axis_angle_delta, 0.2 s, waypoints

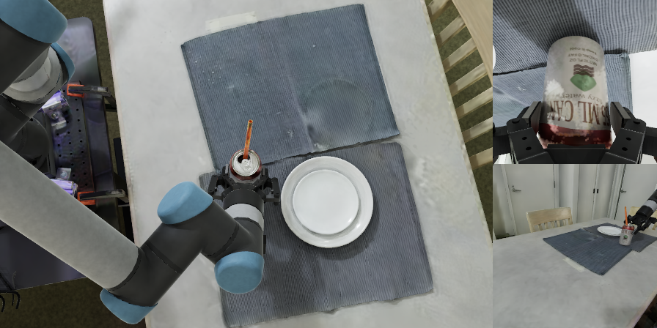R 477 -153 89, 16 69 -70, -97 22 0, 63. Camera 439 -363 1132, 4 21 -98, 98 -18 0

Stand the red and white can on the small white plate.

position: 0.3 -0.2 1.2; gripper: 6.3
